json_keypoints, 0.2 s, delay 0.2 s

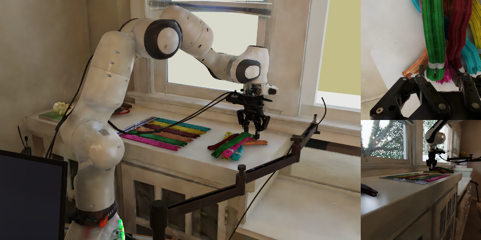R 511 -413 30, 0 -1 -100, 52 86 -1, 49. Camera -790 -459 513, 92 24 -32, 25 -97 1
{"arm": {"points": [510.6, -412.2, 149.6, 493.0, -442.7, 29.8, 528.5, -384.1, 29.3]}}

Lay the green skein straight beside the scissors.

{"arm": {"points": [511.6, -411.7, 149.4, 504.6, -425.0, 29.5, 519.8, -399.9, 29.4]}}
